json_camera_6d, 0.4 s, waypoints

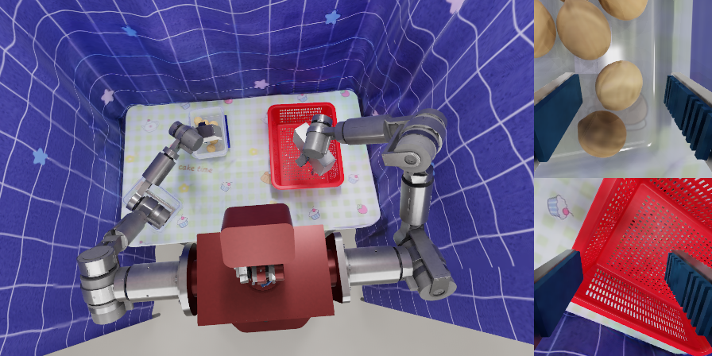R 141 -48 1075, 2 30 95, -56 -79 26, 58. L -222 -160 1292, 21 -2 98, 96 -18 -21, 58. Camera 1224, -1 -30 -95
{"right": {"position": [0.141, -0.048, 1.075], "rotation": [-0.829, 0.538, -0.155, -0.559, -0.788, 0.258], "gripper": 0.058}, "left": {"position": [-0.222, -0.160, 1.292], "rotation": [-0.184, -0.983, 0.015, 0.961, -0.183, -0.210], "gripper": 0.058}}

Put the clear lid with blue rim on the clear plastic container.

{"right": {"position": [0.141, -0.048, 1.075], "rotation": [-0.829, 0.538, -0.154, -0.560, -0.788, 0.258], "gripper": 0.058}, "left": {"position": [-0.227, -0.160, 1.274], "rotation": [-0.202, -0.979, 0.040, 0.956, -0.206, -0.208], "gripper": 0.058}}
